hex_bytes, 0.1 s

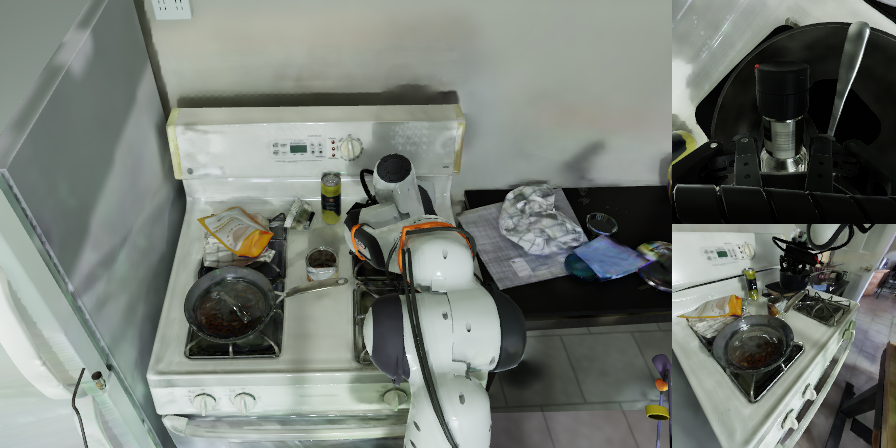R 153 1015 974, 13 89 43, 68 24 -70, 41. Camera 1121, 0 72 69, 100 0 0

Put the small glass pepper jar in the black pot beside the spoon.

8037FB809808806806EFA
